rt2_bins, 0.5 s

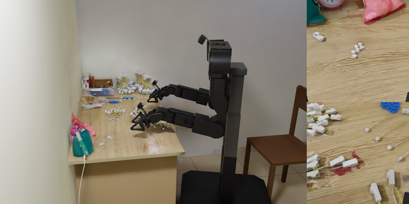R 439 -235 80, 88 -1 -47, 0 -100 0, 88. L 461 237 86, 90 11 -42, 13 -99 2, 88. Camera 123 1777 798, 13 -93 -34, -99 -14 0

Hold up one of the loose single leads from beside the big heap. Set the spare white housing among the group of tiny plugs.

0 136 112 125 130 174 125 97 167 151 123 120 158 189 93
